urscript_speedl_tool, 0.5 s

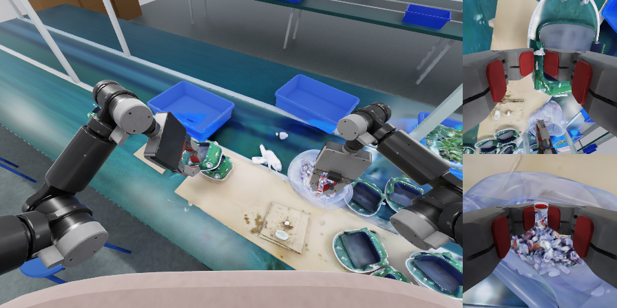R 385 755 402, 1 100 1, -92 0 40, 21. L -126 636 437, 28 93 22, 16 -28 95, 14. Base. Camera 809, 1 79 61, 100 -1 0

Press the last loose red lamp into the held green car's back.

speedl(in_tool([0.010, 0.001, -0.053, 0.00, 0.00, 0.00]), a=5) # right
rq_move(206) # right
speedl(in_tool([0.000, 0.000, 0.000, 0.00, 0.00, 0.00]), a=5) # left
rq_move(222) # left
set_base([0.000, 0.000, 0.000])
